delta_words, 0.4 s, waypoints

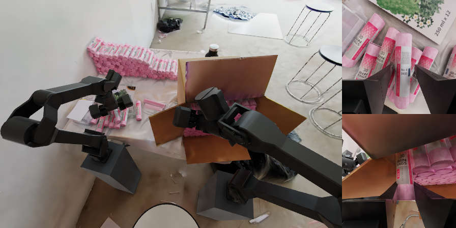R 72 453 306, -36 69 62, 91 41 7, 22. L -280 607 451, -12 96 24, 90 1 43, 41. Camera 653, 0 81 59, 100 0 0

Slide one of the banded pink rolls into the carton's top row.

R left 2 down 3 away 4 tipaway 0 open 13 L down 7 near 1 tipaway 0 close 26
